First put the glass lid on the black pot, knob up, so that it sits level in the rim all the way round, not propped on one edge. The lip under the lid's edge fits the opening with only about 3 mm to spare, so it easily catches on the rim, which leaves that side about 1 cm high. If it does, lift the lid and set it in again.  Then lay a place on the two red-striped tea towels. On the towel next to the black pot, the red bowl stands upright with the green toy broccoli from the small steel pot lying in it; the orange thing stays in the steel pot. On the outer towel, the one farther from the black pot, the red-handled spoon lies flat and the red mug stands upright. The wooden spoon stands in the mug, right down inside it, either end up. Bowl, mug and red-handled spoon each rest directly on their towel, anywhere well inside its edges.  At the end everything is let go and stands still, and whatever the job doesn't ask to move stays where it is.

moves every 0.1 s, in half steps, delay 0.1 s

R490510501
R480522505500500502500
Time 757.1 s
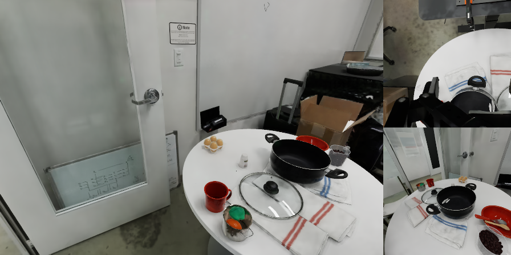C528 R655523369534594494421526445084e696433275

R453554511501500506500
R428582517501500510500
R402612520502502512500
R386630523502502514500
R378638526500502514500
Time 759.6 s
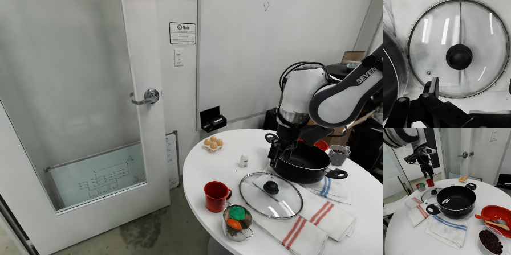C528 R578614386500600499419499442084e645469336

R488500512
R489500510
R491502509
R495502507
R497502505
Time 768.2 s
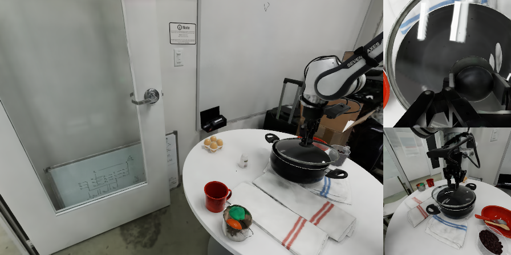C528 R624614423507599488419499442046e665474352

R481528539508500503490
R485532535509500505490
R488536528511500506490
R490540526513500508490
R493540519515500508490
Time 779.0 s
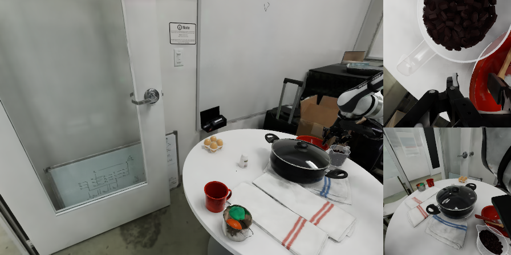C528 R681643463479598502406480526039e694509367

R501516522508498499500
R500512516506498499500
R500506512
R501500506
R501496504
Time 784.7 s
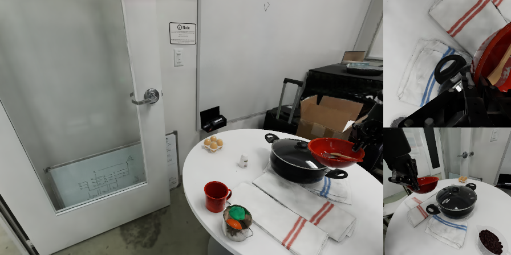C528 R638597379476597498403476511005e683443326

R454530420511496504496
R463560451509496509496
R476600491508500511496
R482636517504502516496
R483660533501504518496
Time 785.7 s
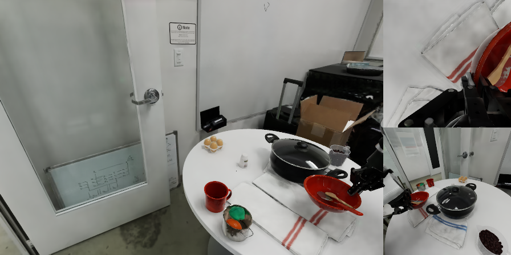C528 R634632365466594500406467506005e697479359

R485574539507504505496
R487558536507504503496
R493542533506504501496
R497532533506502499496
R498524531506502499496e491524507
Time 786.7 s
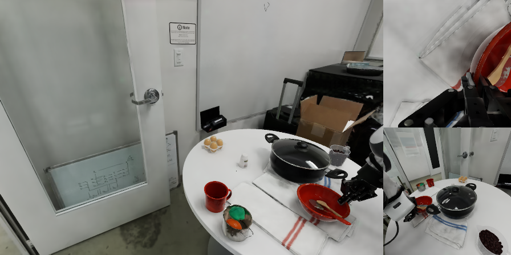C528 R632642367463593501407463506005e701494364

R497512521504504497496
R498510514
R499506508
R500504502
hold
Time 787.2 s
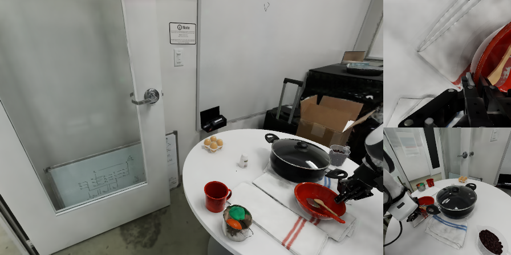C528 R631644370464593503407464507005e700495365

hold
hold
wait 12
R502496500500500500528
R502496500500500500528
R502496500500500500525
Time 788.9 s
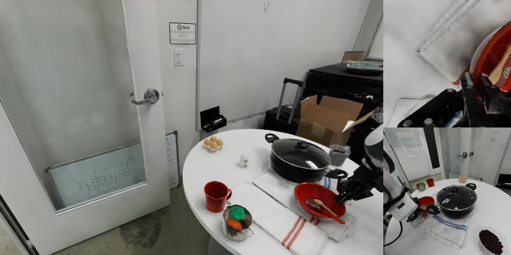C528 R631644370464593503407464507016e699496365

R502494500500500500516
R502494500500500500508
R500494500
R500496500
hold
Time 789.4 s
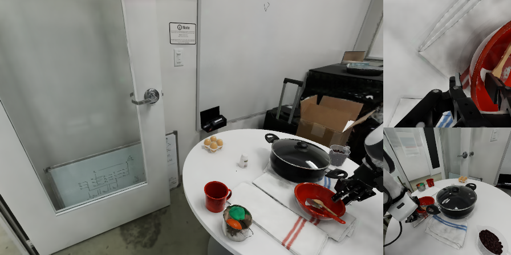C528 R632644370465593503407465507032e700495364

hold
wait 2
R506484499
R512470498
R518440495498500498500
R523414493495500497500
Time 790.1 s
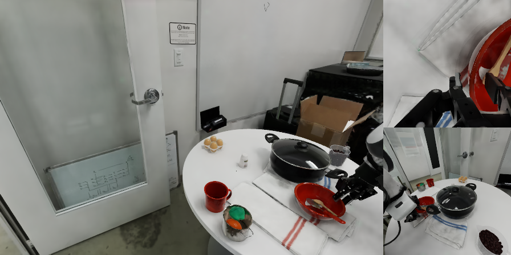C528 R633641370465593504407465508032e698490363

R495408477486498488500
R466410462474498477500
R447428457472496472500
R427430468476496471500
R414434476478496471500
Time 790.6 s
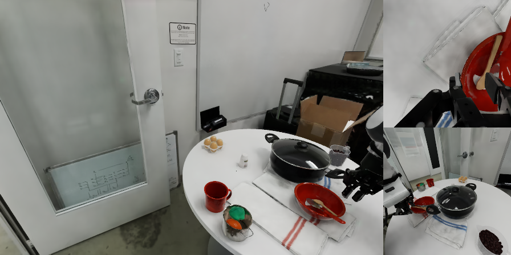C528 R631630362476596489403477511032e681470352

R417438486482500476500e341416364
R425446483480500477500
R436456479474498475500
R458472486476498475500
R467482495481498479500
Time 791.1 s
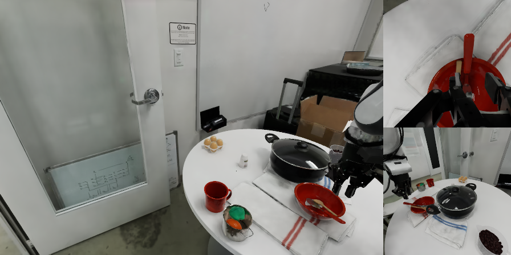C528 R615618355489596475401492512032e655456331

R482492501488498484500
R490500503490496489500
R499504506495496491500
R501506510497498492500
R501506510497498494500
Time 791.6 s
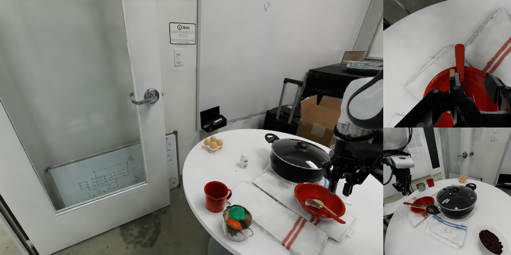C528 R612617354494595470401497512032e652455327

R501506508497496494500
R499506508497496494500
R499508508
R497508507
R498510502
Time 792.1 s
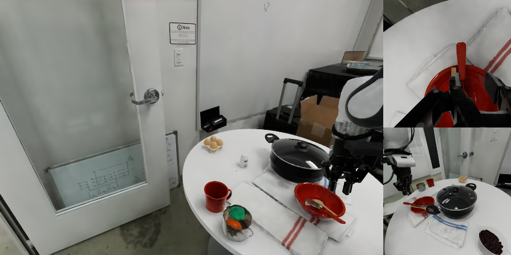C528 R612616355496595469401500511032e652455327

R500510500
R500508500
hold
hold
hold
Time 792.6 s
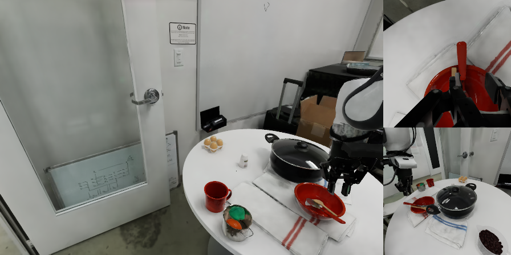C528 R612618355497595469401500511032e650457328

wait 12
R501508494
R502518488500496500500
R504546471500492500500
R504574455500488500500
R505588451502486502500
R505590453502486502500
R503578465500490502500
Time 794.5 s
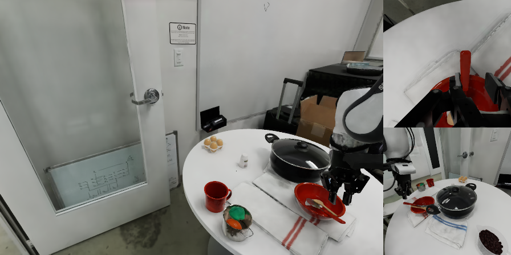C528 R613626349500595469400501505032e647461330

R500564476
R496554486
R491548493
R489540496
R490532497
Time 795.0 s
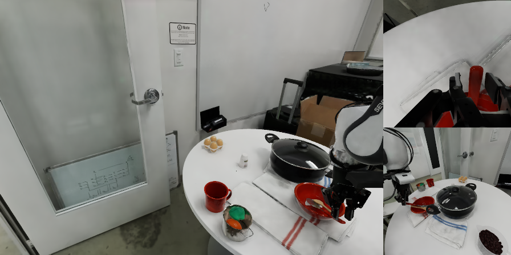C528 R614634345502595469400502502032e643467333

R490524499
R492520501
R492516501
R492516501
R494514501
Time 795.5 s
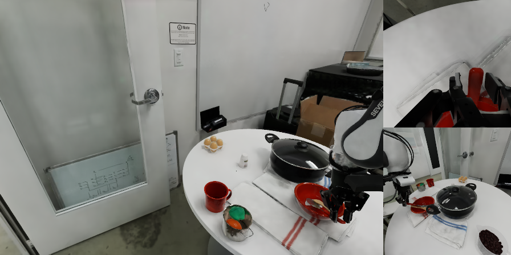C528 R613636344501595469400501502032e643469334

R496510501
R498506500
hold
hold
hold
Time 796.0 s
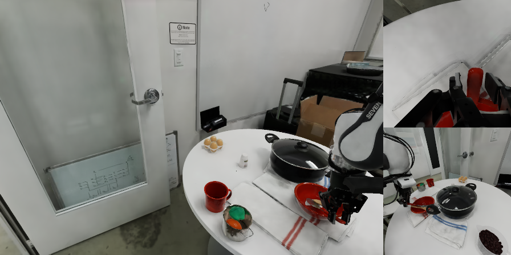C528 R613638345499595469400500502032e643471335

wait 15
R502498500502500500468
R502498500502500500468
R502500500500500500471
R502500498500500500481
R502500498500500500484
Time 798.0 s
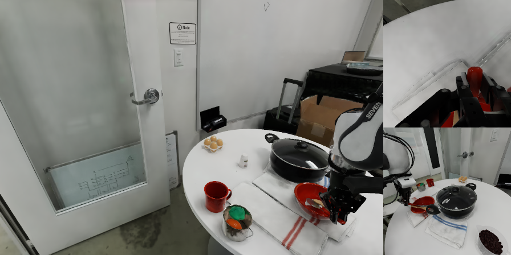C528 R613638345499595469400500502017e643471335

R502500498500500500484
R502500498500500500484
R501488496504500499490
R501476494510500499490
R498444488522500499490
R497416480530500500490
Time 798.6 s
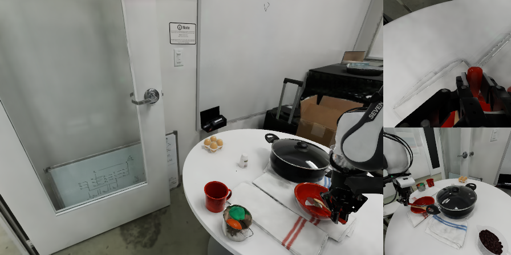C528 R613636345499596473400500502017e642468332

R489412477534490499490
R483416478534480499490
R464448489533456501490
R447478498529438502490
R434504506527422504490
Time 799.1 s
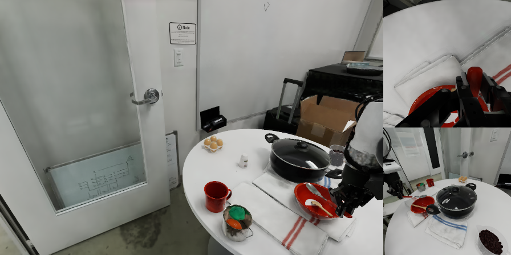C528 R607624341500600494401499484017e640459318

R427520513525412506490
R426534519524408509490
R422544521522408509490
R432574522517424508490
R442598521513440506490
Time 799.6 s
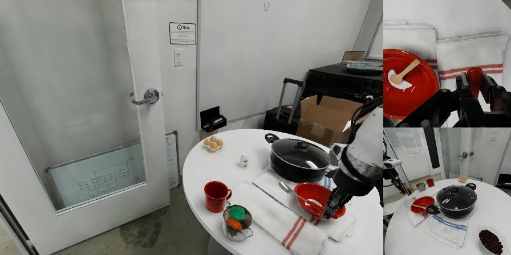C528 R595625341493599507424499435017e633464313

R458626518509460505490
R470646515505476503490
R478638513500486502490
R479622511500492502490
R479594511498494502490
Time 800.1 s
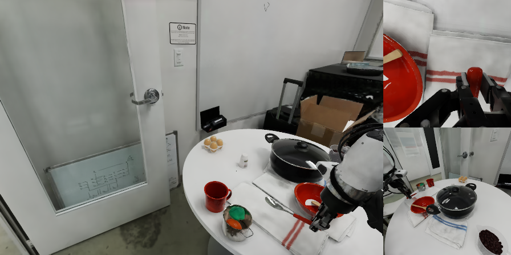C528 R592643342491599510434501425017e625478318

R477574509498494502490
R479556507498494502490
R481544507499494504490
R483534507
R486528504
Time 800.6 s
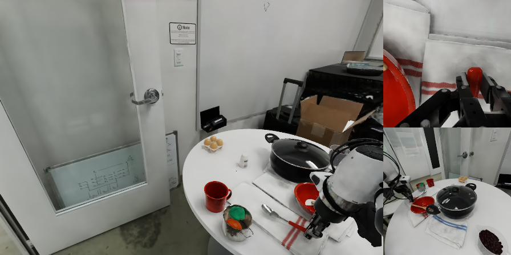C528 R591650343490599510435501424017e622487320

R488526504
R488524504
R488524504
R490522503
R494516503
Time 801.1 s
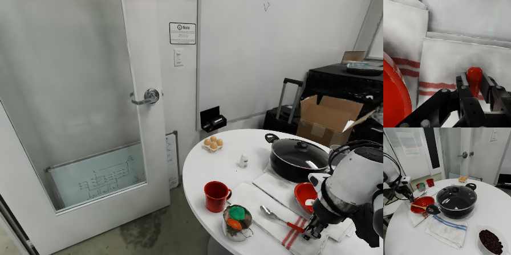C528 R590652343489599509436500423017e622488321

R496510501
hold
hold
R500496498500500498518
R502494500500500498518
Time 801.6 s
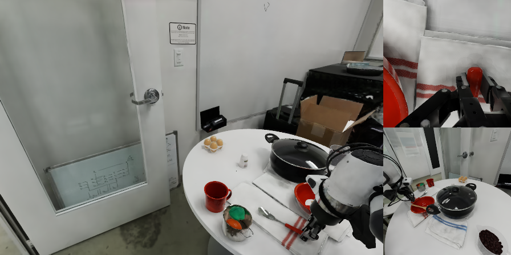C528 R589653343489599509437499423017e622491323

R502496500500500498517
R502496500500500498509
R504496499
R504496499
R504496499
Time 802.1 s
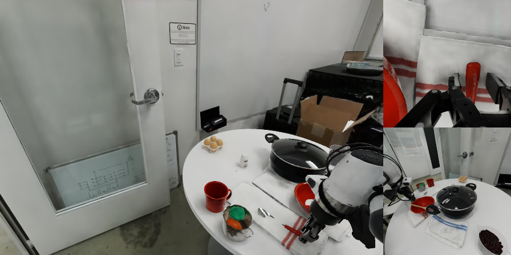C528 R589653343488599509437499423035e622490323

R504496499
R504496499
R504496499
R504496499
R504496499
R502494500
R502494500
R502494500
R502496500
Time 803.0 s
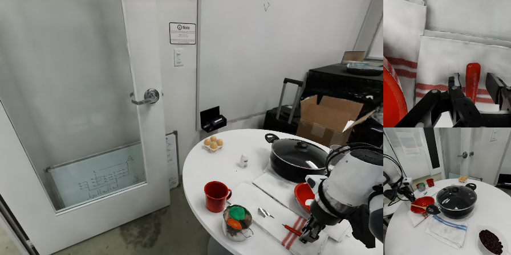C528 R589653343489599508437500423035e622490322

R504498499
R504498499
R504498499
hold
hold
hold
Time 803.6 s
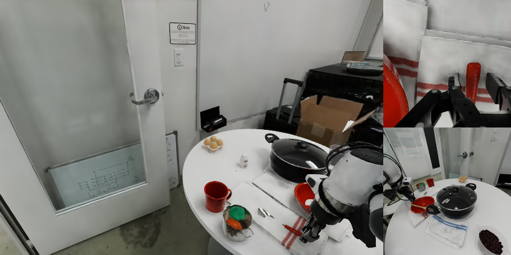C528 R589653343489599509437500422035e622489322

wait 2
R498488500
R498474502
R495436507
R495404509
R482368513
R474346516502502500500
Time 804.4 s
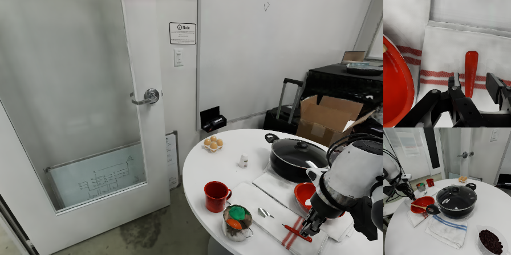C528 R588643345489599509436500423035e625481319

R442356521
R416376520506502499500
R382418525508504501500
R355456529510506501500
R334488536510508501500
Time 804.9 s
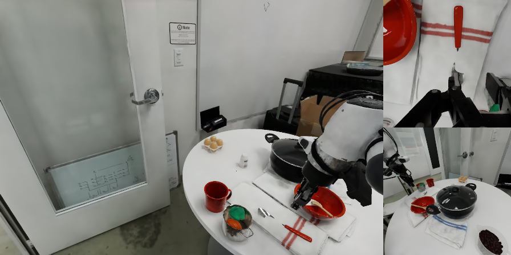C528 R572619349489599512436502423035e629466308

R323508548512508502500
R318522557512508502500
R317532561514506502500
R321536562514506500500
R323538560514506500500
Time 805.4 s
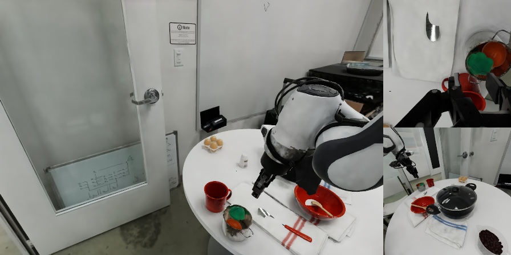C528 R542614355488598518432505427035e621474300

R344538553514504500500
R366538548512502500500
R399538541512502500500
R422536536510500501500
R446534530510500499500
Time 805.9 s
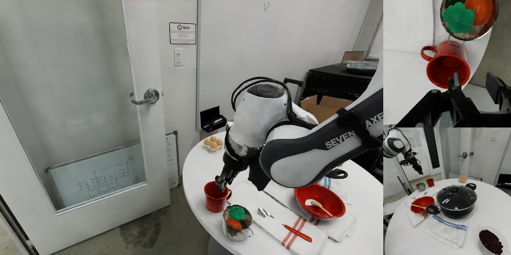C528 R521615360488597522430508429035e615488299

R461532524508500499500
R473530520506500499500
R481528519506500499500
R486526518
R490526518
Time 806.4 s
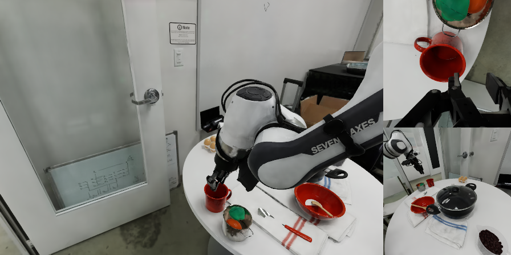C528 R517616361488597523430508429035e613493299

R490526516
R490526516
R490522514
R490516512
R491506507
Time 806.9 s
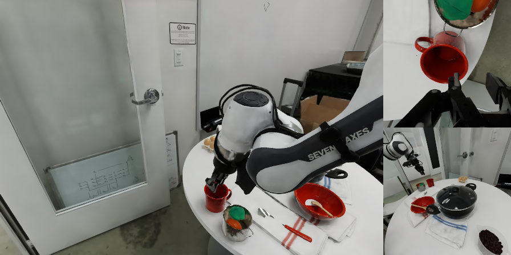C528 R517619363489596525430511429035e613496299

R495498505
R496494501
R500494498
R501496496
R505498495
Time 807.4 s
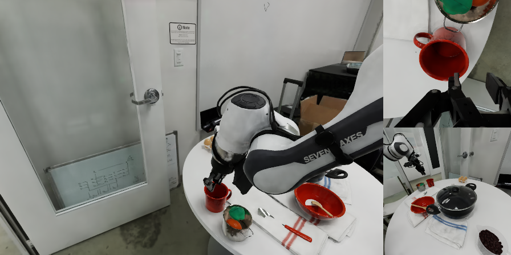C528 R516619364488596526430511429035e612498300

R505498495
R505498495
R505498495
R505498495
R503498495
R503498495
R503498495
R503498495
R504498497
R504496497
R504496499
R504496499
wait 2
